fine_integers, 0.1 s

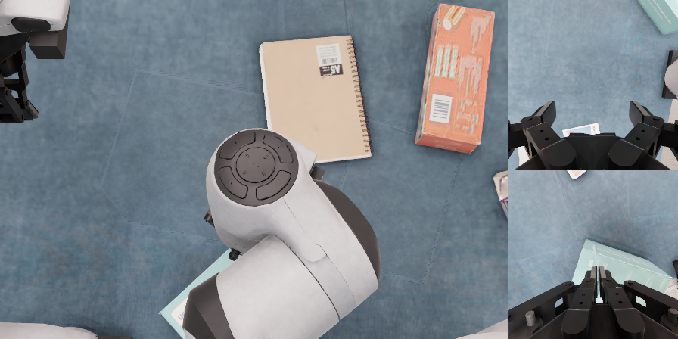R 173 -9 167, -1 0 -100, -42 -91 0, 3. L 328 246 318, -1 -1 -100, -100 -2 1, 85. Camera 14 -13 1020, 29 1 -96, 3 -100 0
17291,-921,16670,30674,-6673,-123,279,32788,24649,31817,22360,-21819,42,8495

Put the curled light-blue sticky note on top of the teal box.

13127,203,16978,30627,-6938,-35,4,32785,24648,31814,22359,-21819,41,8494
